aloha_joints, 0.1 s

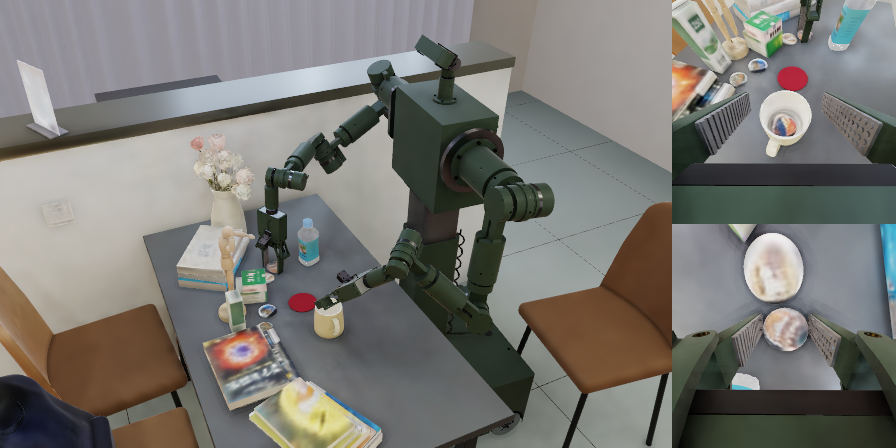R joints 156 -104 24 45 52 -90 -160, 509 -134 12, 5 2 -100, 55 -84 1, 55. L joints -96 -86 109 -130 -37 97 28, 429 198 124, 29 -65 -71, -91 -42 1, 83. Camera 872 1471 1302, -28 -78 -56, -94 34 0
[-1.680, -1.497, 1.894, -2.271, -0.638, 1.688, 0.493, 0.97, 2.727, -1.813, 0.412, 0.782, 0.900, -1.566, -2.799, 0.64]

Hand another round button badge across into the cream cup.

[-1.680, -1.497, 1.894, -2.271, -0.638, 1.688, 0.493, 0.97, 2.730, -1.811, 0.414, 0.789, 0.901, -1.572, -2.797, 0.58]
